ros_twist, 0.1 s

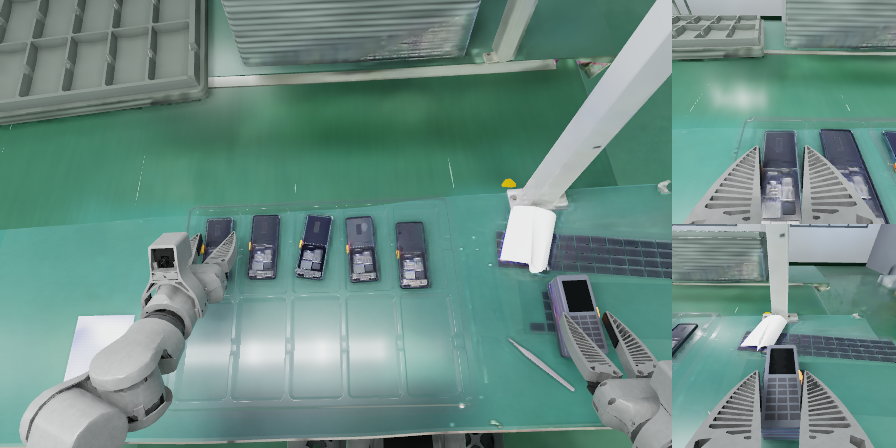R 514 -264 60, 82 6 -57, 7 -100 -1, 56. L 643 360 31, 75 5 -66, 8 -100 1, 54. Camera 383 89 732, 39 7 -92, 5 -100 -5

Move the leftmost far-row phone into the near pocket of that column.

right_twist: {linear: {x: 0.037, y: 0.104, z: 0.069}, angular: {x: -0.03, y: 0.01, z: -0.02}}
right_gripper: {position: 0.066}
left_twist: {linear: {x: 0.004, y: 0.003, z: -0.023}, angular: {x: 0.00, y: 0.00, z: 0.00}}
left_gripper: {position: 0.057}
